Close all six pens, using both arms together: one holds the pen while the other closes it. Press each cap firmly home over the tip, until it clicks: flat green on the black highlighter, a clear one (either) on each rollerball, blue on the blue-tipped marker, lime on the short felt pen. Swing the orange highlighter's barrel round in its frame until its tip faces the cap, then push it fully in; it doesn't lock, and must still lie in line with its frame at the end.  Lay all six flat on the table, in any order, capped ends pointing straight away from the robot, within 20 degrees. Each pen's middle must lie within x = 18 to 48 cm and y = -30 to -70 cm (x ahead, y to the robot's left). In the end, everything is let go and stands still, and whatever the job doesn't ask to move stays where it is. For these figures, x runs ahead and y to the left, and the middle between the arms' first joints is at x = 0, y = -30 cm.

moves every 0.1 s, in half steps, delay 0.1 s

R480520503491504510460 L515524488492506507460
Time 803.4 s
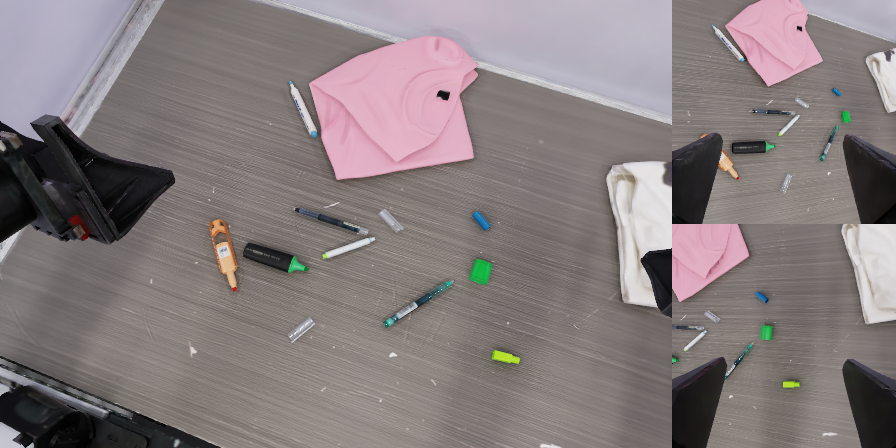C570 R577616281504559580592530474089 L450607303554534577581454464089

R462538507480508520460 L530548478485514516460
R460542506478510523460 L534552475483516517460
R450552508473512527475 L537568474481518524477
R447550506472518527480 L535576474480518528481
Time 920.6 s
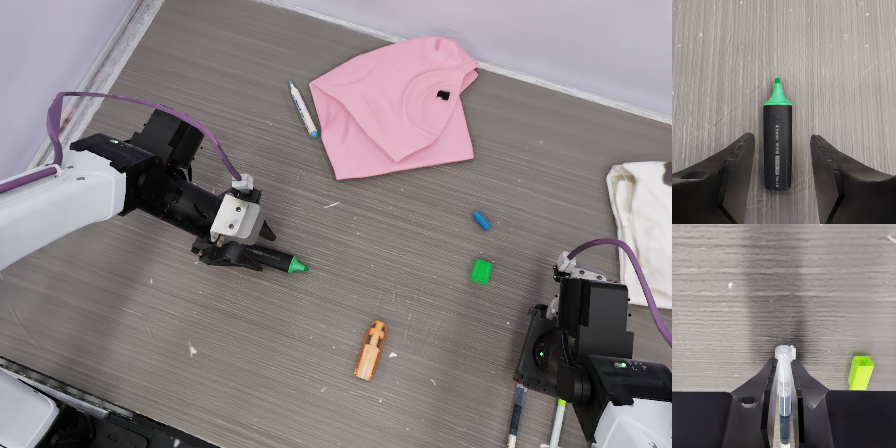C570 R561686266509595530595501469011 L472674302581553474469501405042

R506498506
R503498503
hold
hold
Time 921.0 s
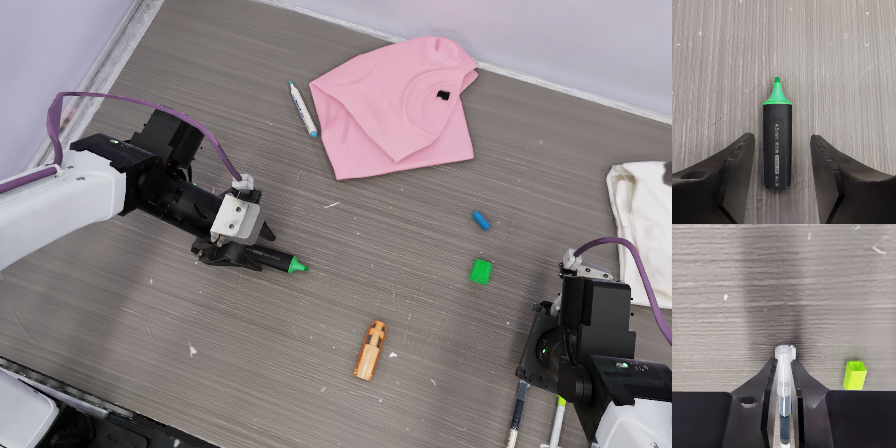C570 R562686268512594532594500466011 L472675302581553475469501405042

hold
R500498500500498500514
R500498500500498500506
R499492498500498500528
R497488499500498500520
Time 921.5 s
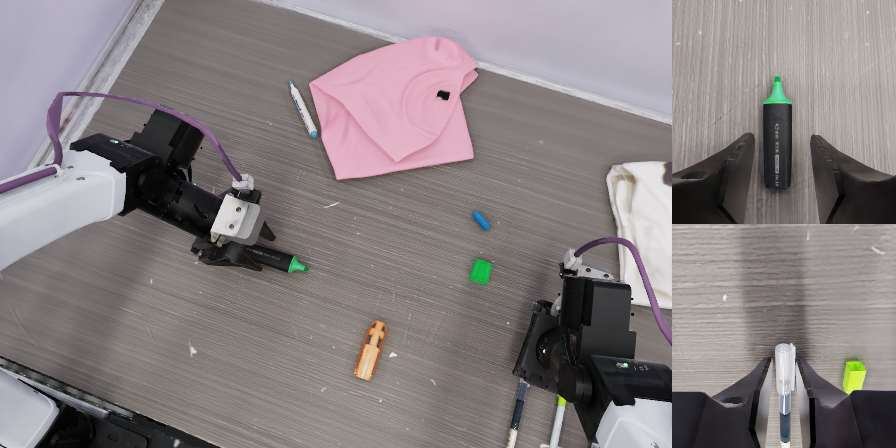C570 R563686268512594532594500466022 L472675302581553475469501405042

R497478499500498500516
R497466497
R497450497
R496432501
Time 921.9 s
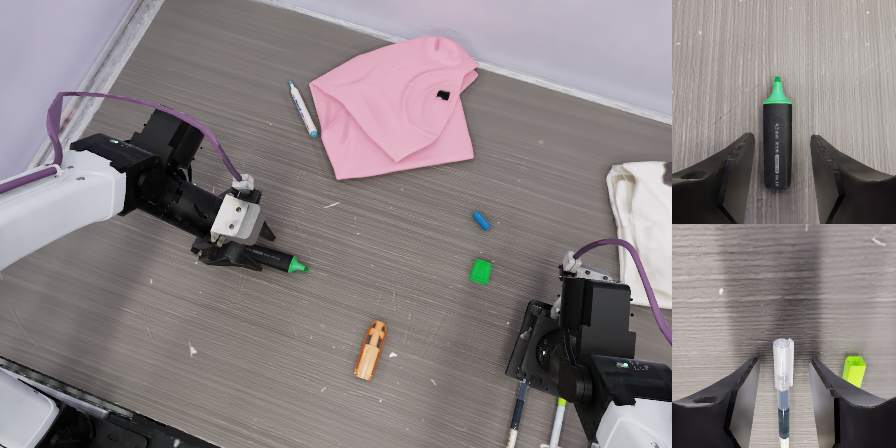C570 R562686266511595529594499466039 L472675302581553475469501405042

R489398527501498502500
R479374548493498505500
R467392567486498509500
R457436562474498511500
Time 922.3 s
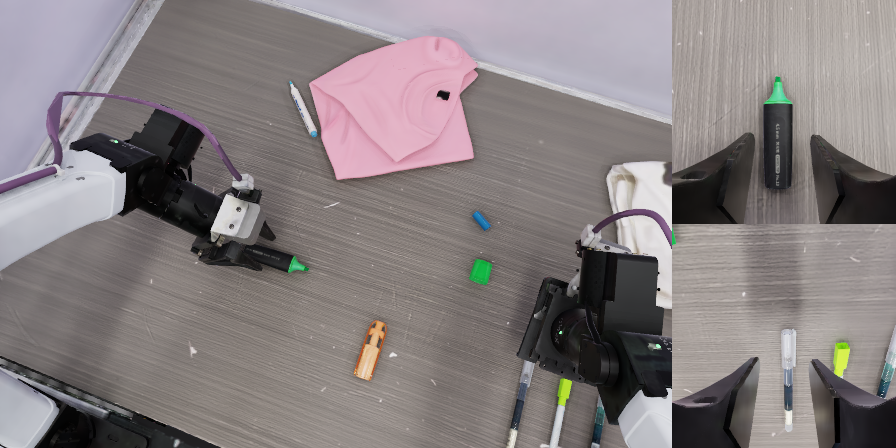C570 R563671274512594532594500465039 L472675302581553475469501405042

R445480543462496514500
R450496516464496513500
R451494524471498513500
R450494533472498512500
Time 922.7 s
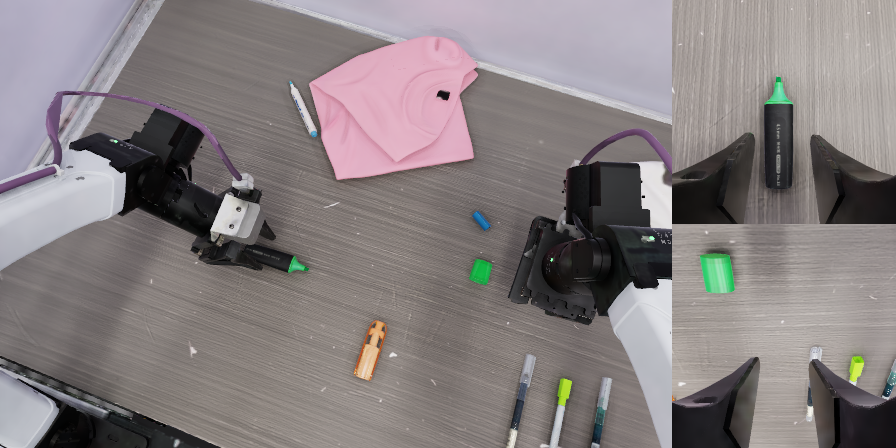C570 R559667285508598520594499466039 L472674302581553475469501405042

R446496551473498514500
R450504539474498511500
R456514514476498511500
R463512498480498509500
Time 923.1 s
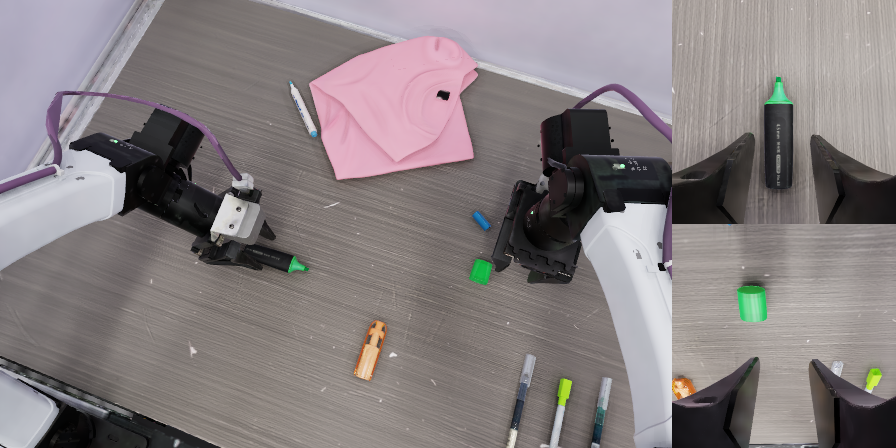C570 R555669296505599511594499465039 L472674302581553475469501405042

R465510502484498508500
R466510506488498509500
R465510504490498508500
R468506499490498508500
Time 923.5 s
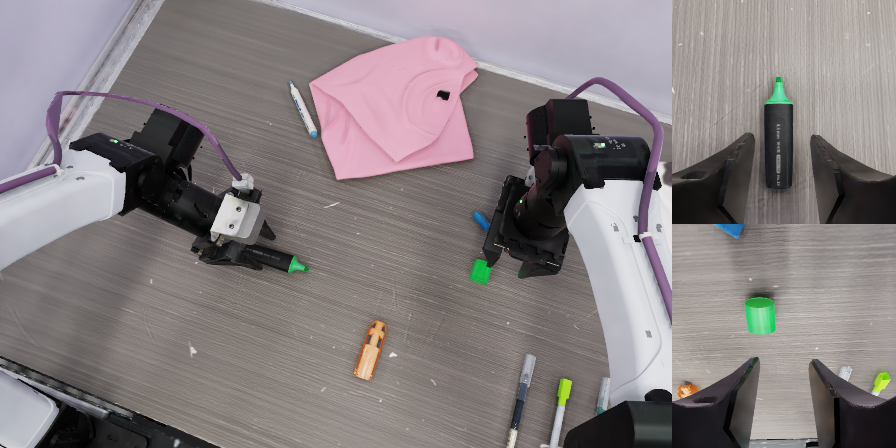C570 R554673298504600505594498465039 L472674302581553475469501405042

R469500503492498507500
R470500505494496506500
R469502503492496507500
R470502500491496505500
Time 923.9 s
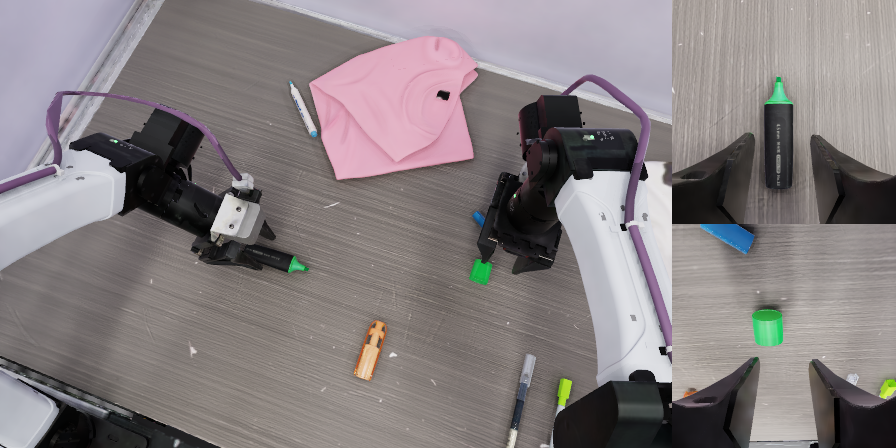C570 R553675300503600503593498464039 L472674302581553475469501405042

R471498498494496506500
R474494492494496506500
R474488488496496506500
R475488490496498506500
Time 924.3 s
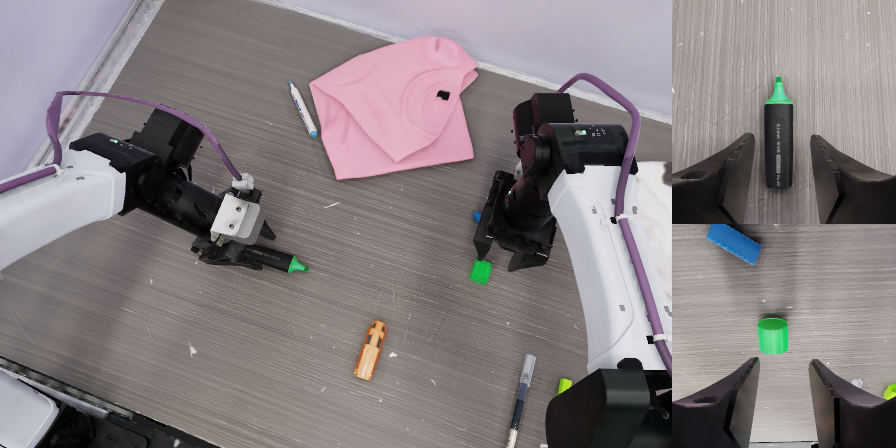C570 R552677301503600502593498465039 L472674302581553475469501405042

R476488492498498505500
R476488492498496505500
R478490493
R485490495
